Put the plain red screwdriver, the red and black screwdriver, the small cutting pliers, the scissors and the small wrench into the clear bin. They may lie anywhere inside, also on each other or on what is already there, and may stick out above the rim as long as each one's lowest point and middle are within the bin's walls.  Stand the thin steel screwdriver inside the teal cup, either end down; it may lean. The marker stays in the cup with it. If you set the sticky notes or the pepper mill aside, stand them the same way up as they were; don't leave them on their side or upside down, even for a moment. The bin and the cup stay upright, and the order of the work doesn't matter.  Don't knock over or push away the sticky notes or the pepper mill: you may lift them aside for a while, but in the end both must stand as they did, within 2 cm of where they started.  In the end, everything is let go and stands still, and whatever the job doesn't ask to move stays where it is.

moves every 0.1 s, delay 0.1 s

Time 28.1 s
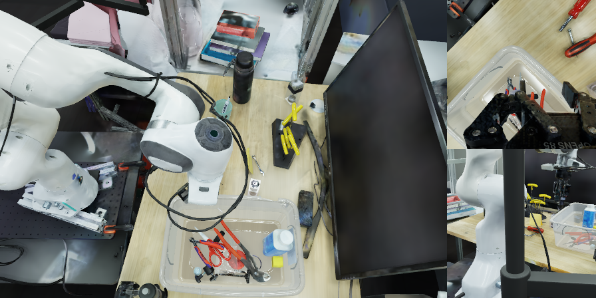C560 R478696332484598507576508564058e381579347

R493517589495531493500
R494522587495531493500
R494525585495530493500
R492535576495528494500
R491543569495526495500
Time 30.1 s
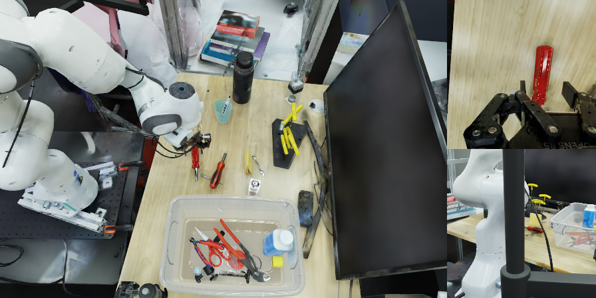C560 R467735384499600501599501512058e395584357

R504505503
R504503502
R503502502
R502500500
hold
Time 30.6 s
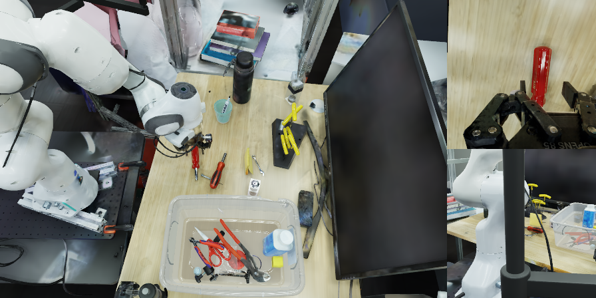C560 R468737385499600500599501511058e397585357

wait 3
R500507501
R501515501
R499521501500501500500
R498526501
R498524501
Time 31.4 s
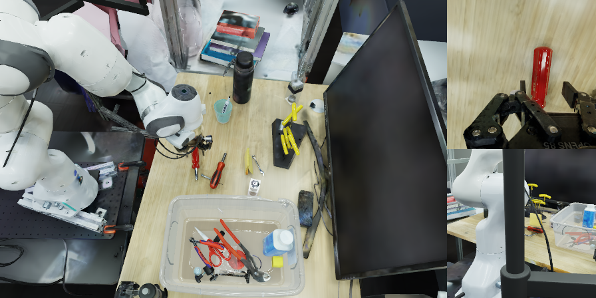C560 R468740384499600500599501511058e400586358

R499520501
R500512501
R502506501
R502502501500500499488
R502501501500500499488
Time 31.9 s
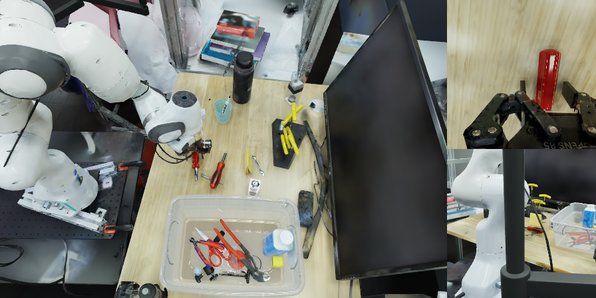C560 R468746384499600500599501511056e405589359

R501501501500500499460
R501501501501500499460
R500501501501500500460
R500501500500500500465
R499501500500500500473
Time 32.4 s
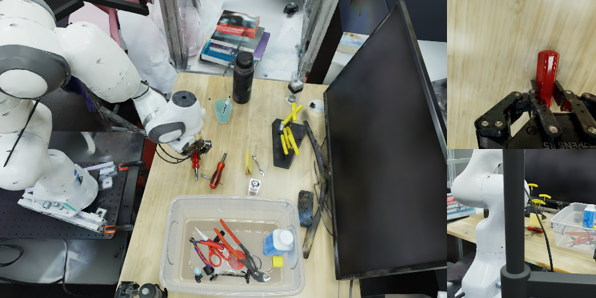C560 R468746385500600500599500511028e405589359

R499501500500500500473
R499501500500500500473
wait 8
R499488500
R499476500
R499454498
R499433497
R500412486500497501490
R501399476500494501490
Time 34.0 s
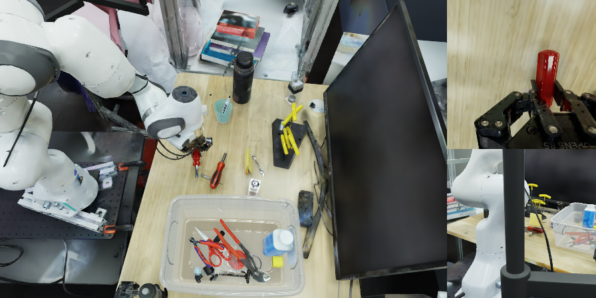C560 R470738385500600501600500509028e399586358

R505400458500489501490
R508407446500485501490
R512425432500482501490
R515440423501480501490
R518457418501478502490
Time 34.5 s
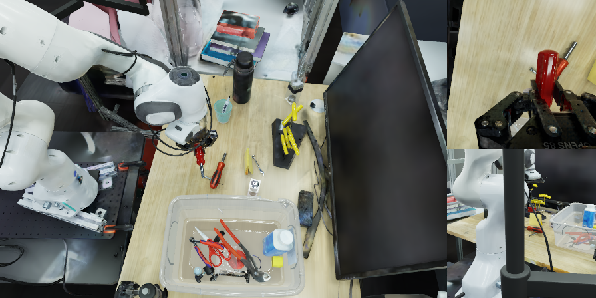C560 R476708368502600499598499522028e377579353

R521467416501477503490
R523473416501477503490
R525475416501476503490
R527482415501476503490
R528488414500476503490
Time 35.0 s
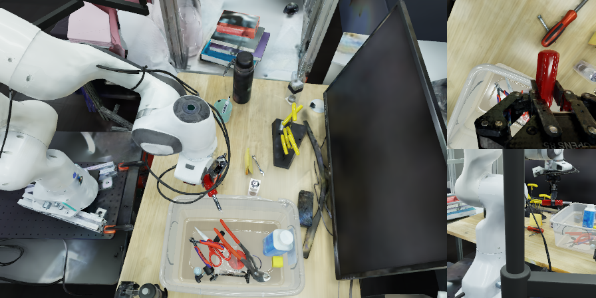C560 R485698335503600500589498545028e377579348

R524509419501478504490
R521528425501479504490
R512549446502482504490
R508563464502486502490
R504565484502490501490
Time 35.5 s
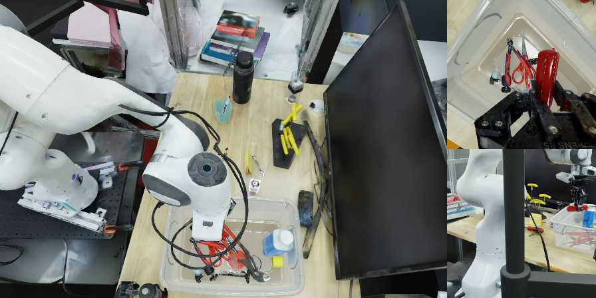C560 R490706305500600498577501563028e392583342

R501562496502493500490
R498550502503496499490
R496540505503497498490
R497527506503497498490
R498519507503497498490
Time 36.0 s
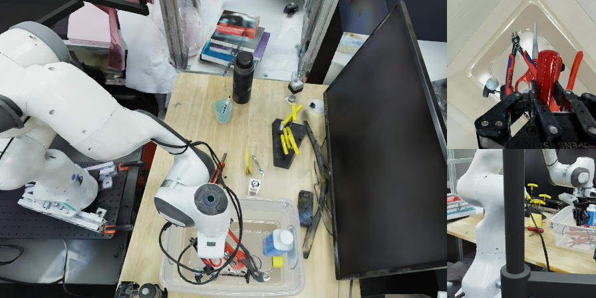C560 R489730302498600498574503567028e406589339

R500511507503497498490
R500507506503497498490
R501503506503498498490
R501502506503498498490
R501499506503498498514
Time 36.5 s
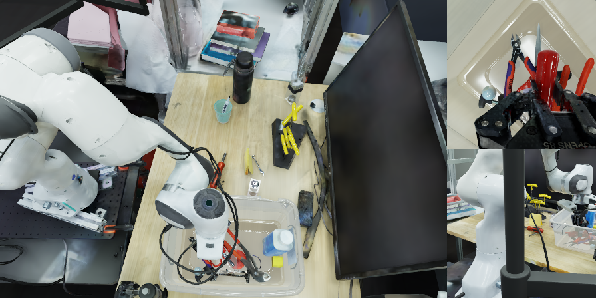C560 R488737302498600498574503567028e410592339

R501497505503498498514
R501495505503498498514
R501495505503498498506
R500495505503497498500
R500495506503497498500
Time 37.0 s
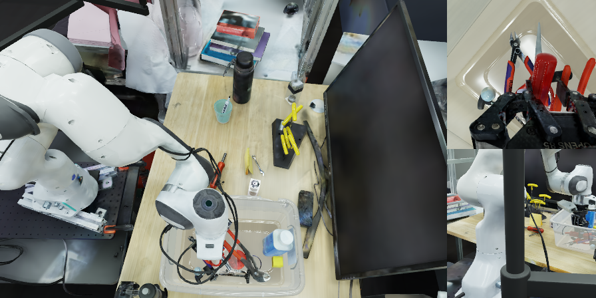C560 R488737302498600498574502567042e411592338

R500495505502498499500
R500494504
R500494504
R499495503
R498496502
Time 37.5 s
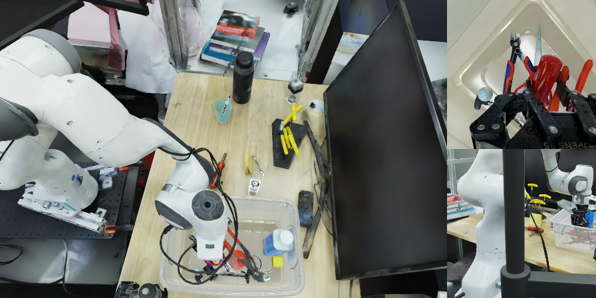C560 R489737303500600500573500569041e410592338

R498498501
R498499500
hold
hold
hold
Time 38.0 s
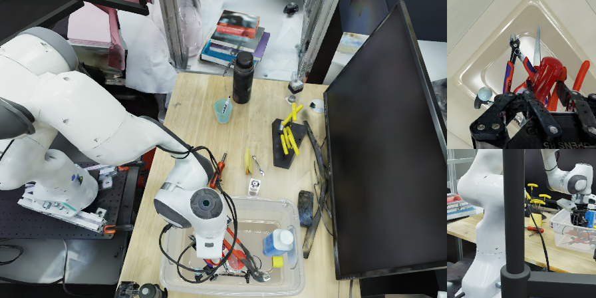C560 R488736304500600500573500569041e409591338

hold
hold
hold
hold
hold
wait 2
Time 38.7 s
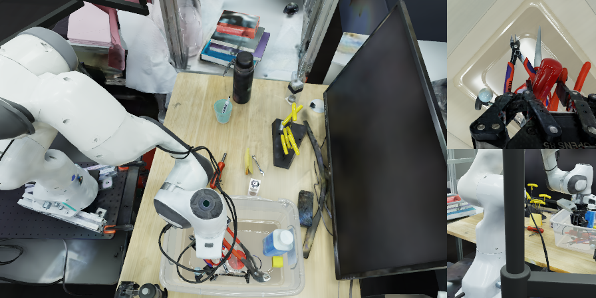C560 R488736304499600500573500569041e409591338

hold
R501487499500500500515
R501475499500500500515
R502454501500500500512
R502437503
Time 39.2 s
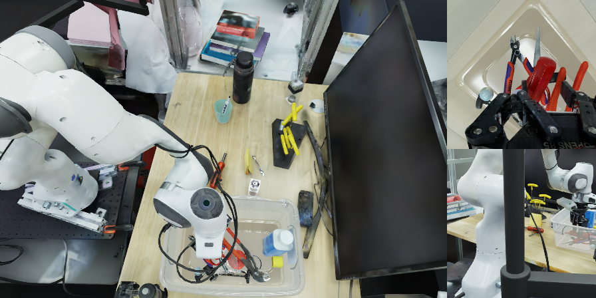C560 R488733304499600501573500569055e407590339

R503422515499507500500
R504415526498514500500
R506424546498525500500
R508436561498534500500
R509459571498539500500
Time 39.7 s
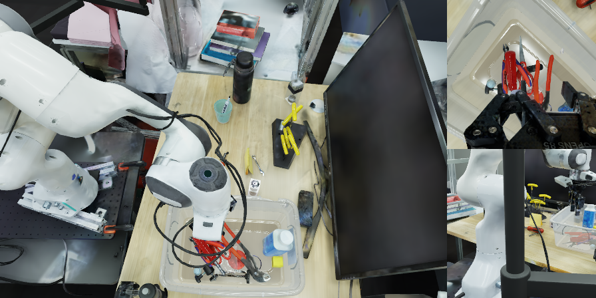C560 R490706312500600502582499557056e392582343

R511476575498542501500
R511495576498543501500
R511506575498543501500
R508523571498542501500
R506537568498542501500
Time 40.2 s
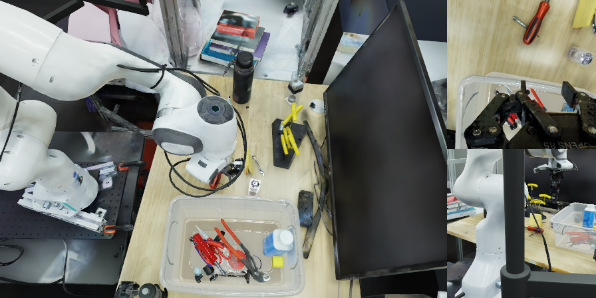C560 R493698342500600502600500510056e386580348

R503554554498534500500
R502565541498527499500
R499567524498517498500
R498565513498510498500
R498555506498505498500
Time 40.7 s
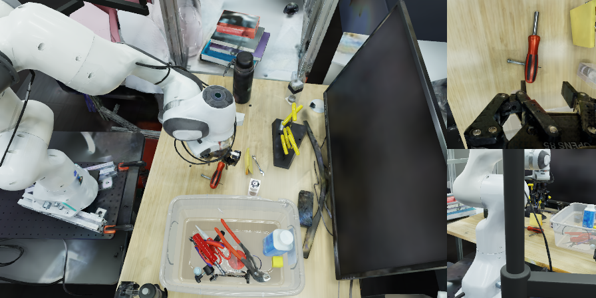C560 R491715360498600502597502475056e394583352

R499547504499503498500
R500536503499502497500
R501529503499502497500
R503520504499502497500
R504513504499501497500
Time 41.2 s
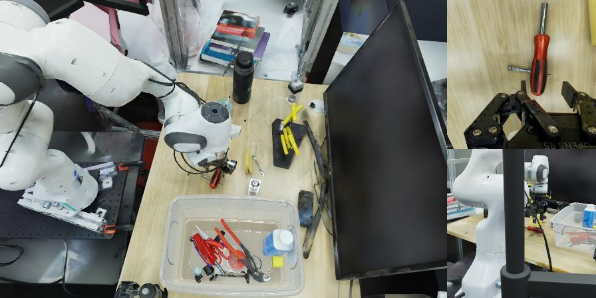C560 R489729360498600501596503472056e402586353

R505508504499501497500
R505506504
R504506504
R504506504
R503506504
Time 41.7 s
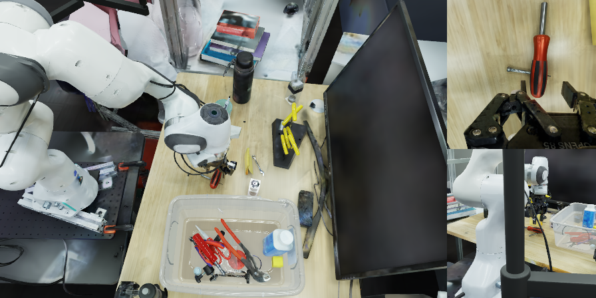C560 R489730360499600501596501472056e403587353

R502505503
R501503501
hold
hold
hold
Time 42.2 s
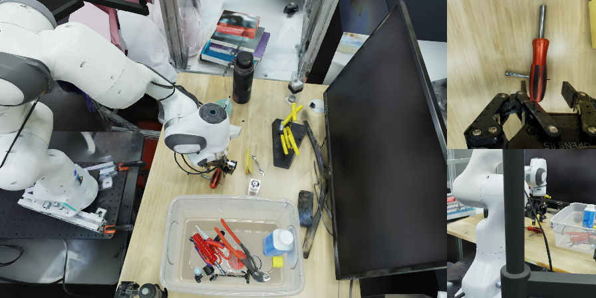C560 R490732361500600500596500471056e404588354

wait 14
R501508499
R503518499
R501527499
R499534499
R497534499
R497531499
R498522499
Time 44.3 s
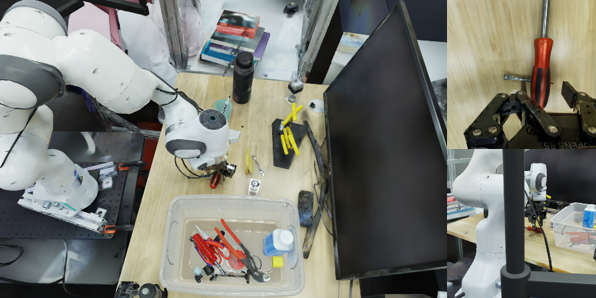C560 R489739361500600500596500471056e408590354

R499514499
R500508499500500500488
R501506499500500500488
R501505500500500500460
R500504500500500500460
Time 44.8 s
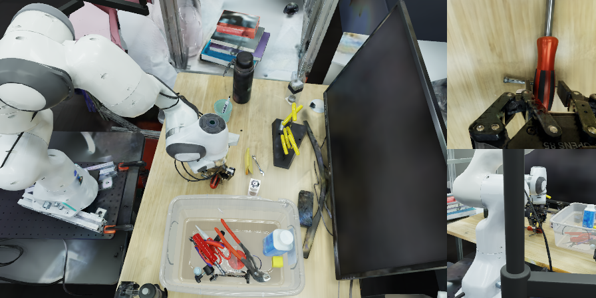C560 R489742360500600500596500471044e411592354

R500503501500500500460
R501502501500500500466
R501501501500500500469
R501501501500500500469
R501501501500500500469
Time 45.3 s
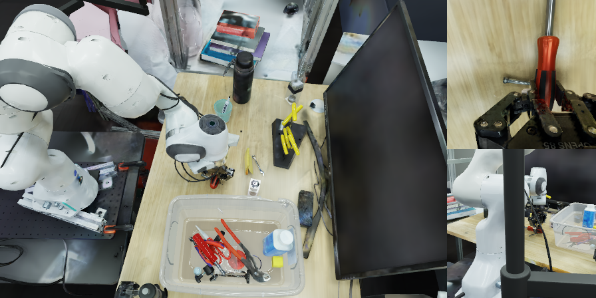C560 R489743360500600500596500471031e411592354

hold
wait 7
R500489501
R500478501
R500458500
R498438499
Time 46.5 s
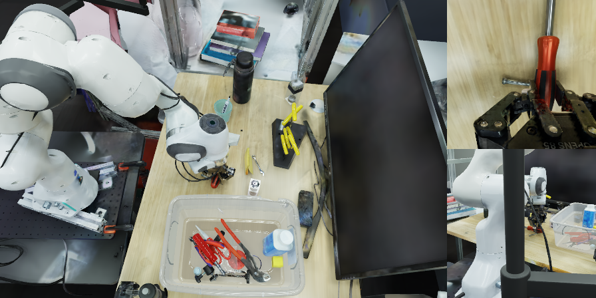C560 R490742361501600500596499471031e410592354

R497416494500499502490
R495401489
R495398475501489503490
R496401462501481504490
R499416444502473506490
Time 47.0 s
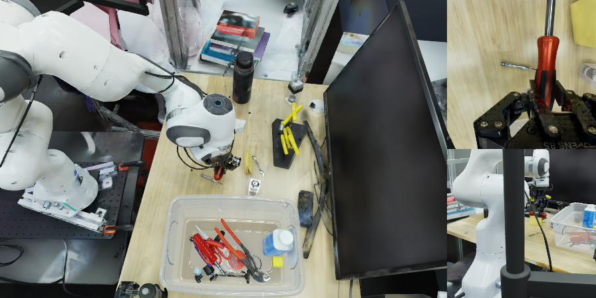C560 R493718358500600500597500476031e398585352

R502430431502470507490
R506449421501467508490
R509463417500465509490
R512475415499463509490
R515483413498463510490
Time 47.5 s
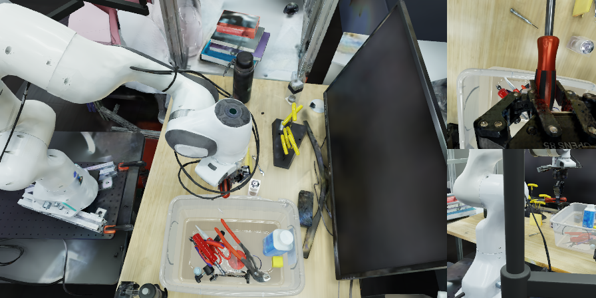C560 R497697332494600499599506514031e392583347

R515495411497463510490
R515504411496464510490
R509524420496466509490
R504540430496468509490
R498552450497477507490
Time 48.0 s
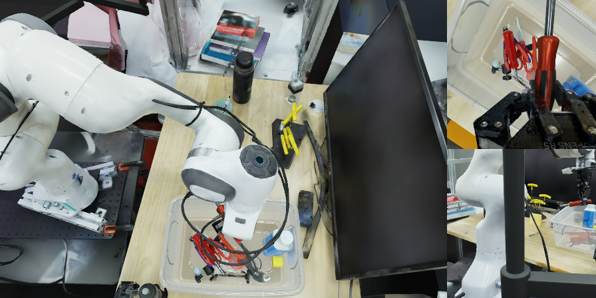C560 R503700301487599491583515554031e405589342

R495558466497484504490
R493554481498490502490
R490548490498494501490
R488537495499496500490
R487527496
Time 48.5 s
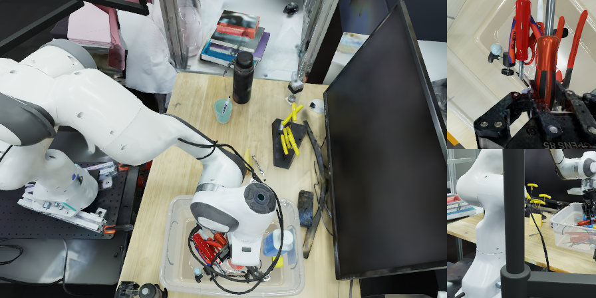C560 R502725292484598487573520566031e417597338

R488517497
R490511497
R491505497
R492502497
R492499498
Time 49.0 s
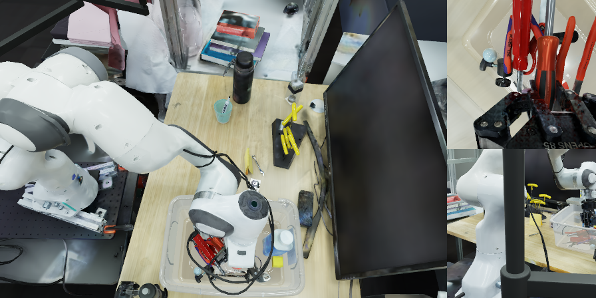C560 R500735292485598487572520567031e420600337

R492498498
R492496498500499500515
R492496498500499500515
R492496498500499500515
R492495498500499500508
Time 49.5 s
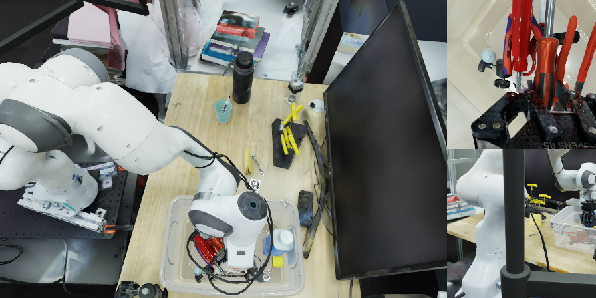C560 R500736292485598487572520567042e421601337

R493494498
R494493498
R495493499
R496493500
R497494502
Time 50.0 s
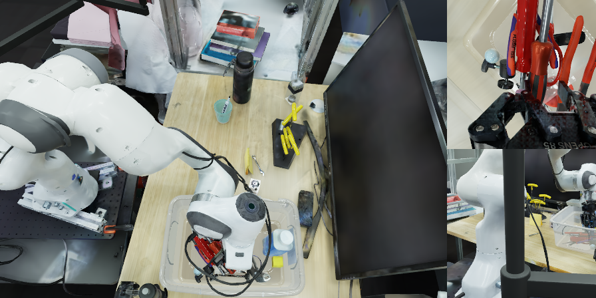C560 R499736291484598486571521567046e420601337

R498496503
R499499502
hold
hold
hold
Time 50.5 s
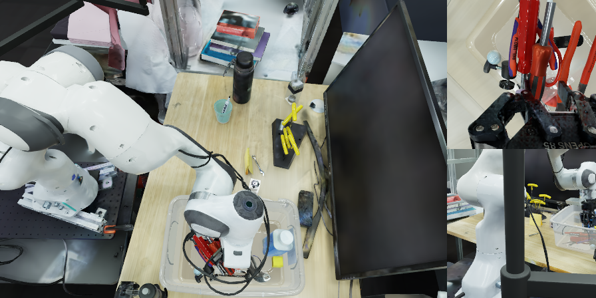C560 R498735291485598487571520567046e419599337

R501501499
R501501499
R502501499
R502501499
R502501499
R502501499
R502501499
R502501499
R502501499
R502501499
R502501499
R502501499
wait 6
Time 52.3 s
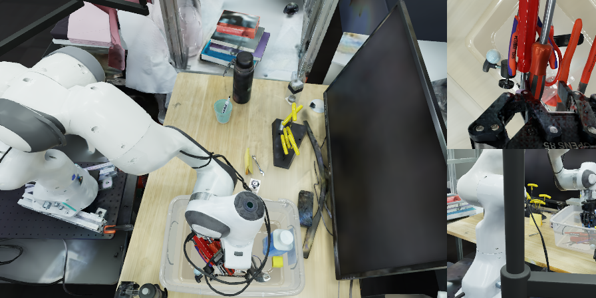C560 R499735291485598486571520567046e419599337

hold
R499487501
R499474501
R499453503
R498434507
R503419520501501500482
R509412534501502500482
R519426555502505499486
